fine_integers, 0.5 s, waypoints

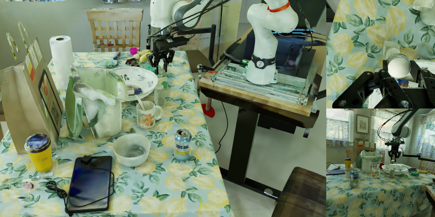R 428 -375 195, 1 2 -100, 86 -52 0, 42. Camera 1551 262 830, -73 -41 -55, -49 87 1
42800,-37500,19459,-27258,-15383,-229,4198

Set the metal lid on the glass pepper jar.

42497,-38574,17959,-27337,-15449,28,206
